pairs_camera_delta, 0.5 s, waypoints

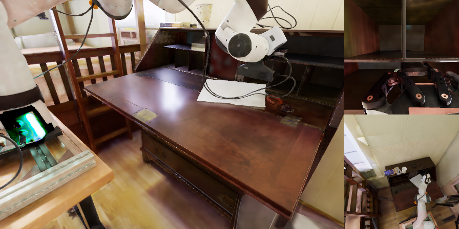R 442 -269 744, 70 -17 69, -70 -34 63, 50. Camera 281, -1 -88 -48

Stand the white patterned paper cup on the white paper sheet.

position x=-1 y=-2 z=+0 grip=+37
